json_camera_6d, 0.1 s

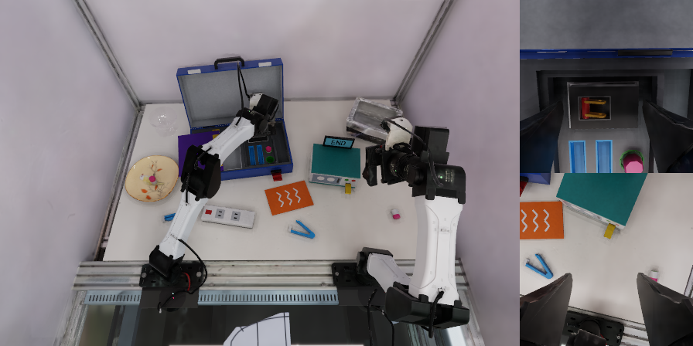R 320 -9 777, -16 -23 96, 97 -23 10, 65. L -10 -163 1137, -6 -19 98, 99 -11 4, 81. Camera 962, -3 -50 -86
{"right": {"position": [0.320, -0.009, 0.777], "rotation": [-0.196, -0.945, -0.261, 0.968, -0.229, 0.101], "gripper": 0.065}, "left": {"position": [-0.010, -0.163, 1.137], "rotation": [-0.097, -0.976, -0.195, 0.993, -0.108, 0.043], "gripper": 0.081}}

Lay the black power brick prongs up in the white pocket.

{"right": {"position": [0.320, -0.009, 0.776], "rotation": [-0.197, -0.945, -0.263, 0.968, -0.230, 0.101], "gripper": 0.066}, "left": {"position": [-0.010, -0.176, 1.115], "rotation": [-0.098, -0.976, -0.196, 0.993, -0.109, 0.043], "gripper": 0.080}}
